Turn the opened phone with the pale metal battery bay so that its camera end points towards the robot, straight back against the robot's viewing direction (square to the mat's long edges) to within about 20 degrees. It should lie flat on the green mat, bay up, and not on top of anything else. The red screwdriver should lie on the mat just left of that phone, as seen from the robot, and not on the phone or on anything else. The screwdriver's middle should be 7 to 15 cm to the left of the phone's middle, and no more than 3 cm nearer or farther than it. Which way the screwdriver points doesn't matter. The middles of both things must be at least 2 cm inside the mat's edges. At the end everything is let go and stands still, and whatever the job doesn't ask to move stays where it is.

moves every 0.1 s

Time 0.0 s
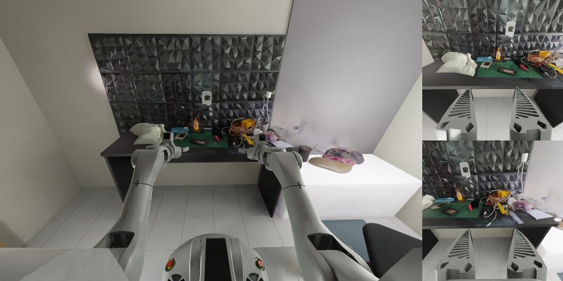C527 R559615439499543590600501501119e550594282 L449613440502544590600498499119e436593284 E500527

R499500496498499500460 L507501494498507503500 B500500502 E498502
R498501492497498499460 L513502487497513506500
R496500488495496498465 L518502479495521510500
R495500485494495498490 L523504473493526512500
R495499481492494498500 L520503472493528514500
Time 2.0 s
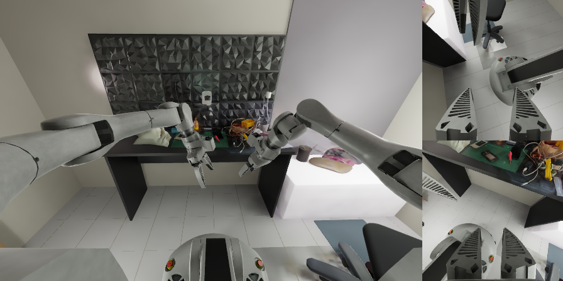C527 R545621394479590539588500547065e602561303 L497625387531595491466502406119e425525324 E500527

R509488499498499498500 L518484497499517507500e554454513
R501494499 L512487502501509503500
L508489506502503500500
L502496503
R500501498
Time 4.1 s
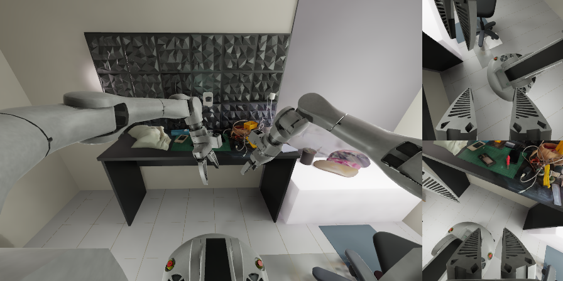C527 R546619393479590538588500548065e604557304 L501621386526596487456500410119e437515327 E500527

B521506500
B521506500
B521506500
B521506500
B521506500
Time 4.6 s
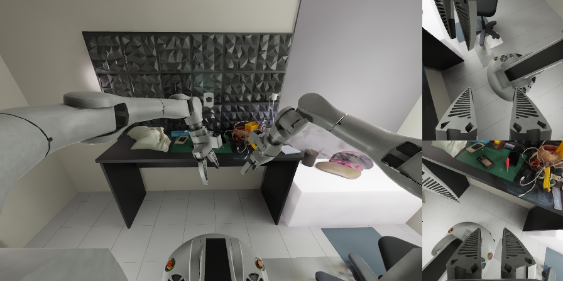C527 R546619393479590538588500548065e604557304 L501621386526596487456500410119e437515327 E500527

B521505500
B521505500
B521505500
B522506500
B522506500
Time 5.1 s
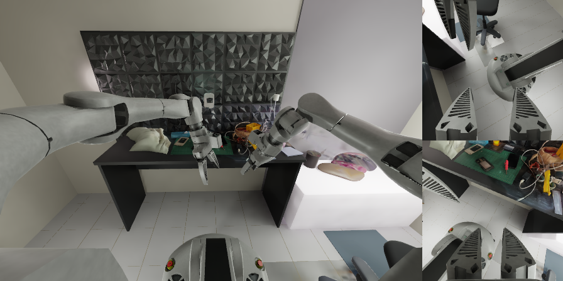C527 R546619393479590538588500548065e604557304 L501621386526596487456500410119e437515327 E500527

B522506500
B521506500
B521506500
B521506500
B521506500
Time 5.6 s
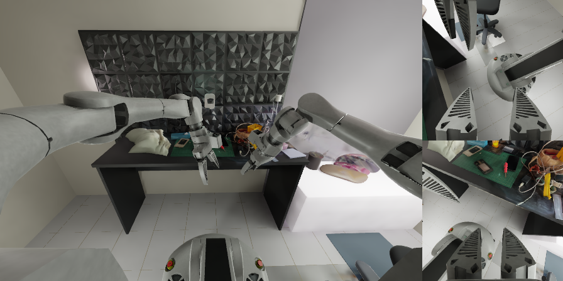C527 R546619393479590538588500548065e604557304 L501621386526596487456500410119e437515327 E500527

B521506500
B521506500
B521506500
B521506500
B521506500
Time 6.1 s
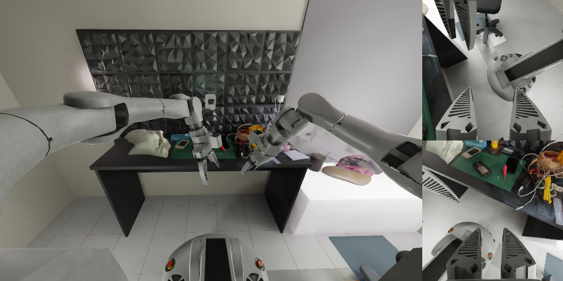C527 R546619393479590538588500548065e604557304 L501621386526596487456500410119e437515327 E500527

B521506500
B521506500
B521506500
B521506500
B521506500
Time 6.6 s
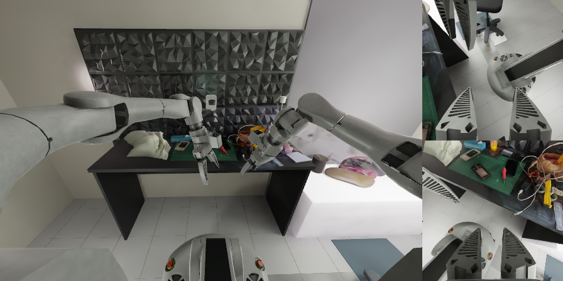C527 R546619393479590538588500548065e604557304 L501621386526596487456500410119e437515327 E500527

B521505500
B521505500
B521505500
B521506500
B522506500
